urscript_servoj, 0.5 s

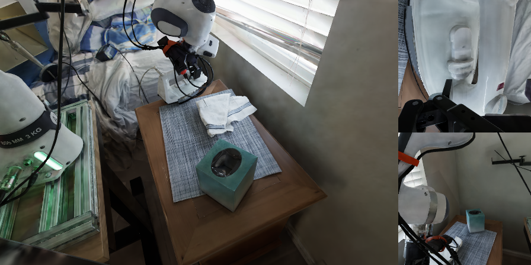R joints -3 35 22 -125 52 153 -43, 480 255 109, -10 56 -82, -15 81 57, 87. Camera 276 -500 552, 18 66 -73, 91 -40 -13
servoj([-0.0479, 0.6167, 0.3812, -2.1890, 0.9057, 2.6639, -0.7491])
rq_move(0)

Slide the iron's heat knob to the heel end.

servoj([-0.0399, 0.7043, 0.3981, -2.1287, 0.9367, 2.6930, -0.7681])
